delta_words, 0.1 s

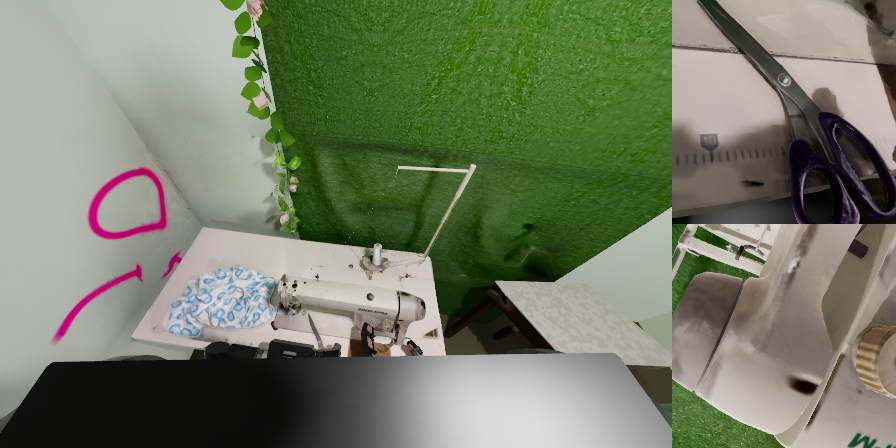R 231 882 217, -6 85 52, -74 -39 55, 100, tips -32 88 165, 21 192 213, 21 220 189, 21 238 158. L -87 908 126, 40 68 -61, -81 -5 -59, 88, tips -26 -96 160, 3 -188 192, -3 -212 168, -4 -229 137. Base. Camera 972, 0 76 65, 100 0 0

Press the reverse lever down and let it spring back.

R tipaway 0 close 1t500500499i500500500m500500500r501500500 L right 0 tipaway 0 close 1t501500499i500500500m501499500 B500500500
